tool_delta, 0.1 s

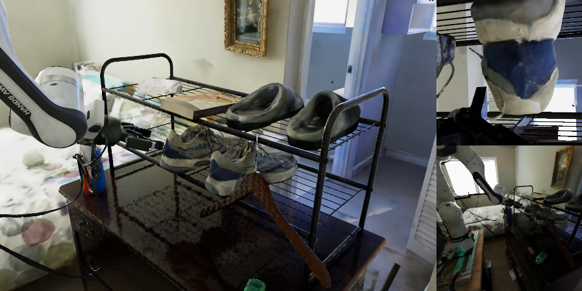R -167 341 873, 80 36 48, -50 -3 87, 88. Camera 576, 0 38 92, 100 0 0

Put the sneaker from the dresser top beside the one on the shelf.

R500502443513515502500
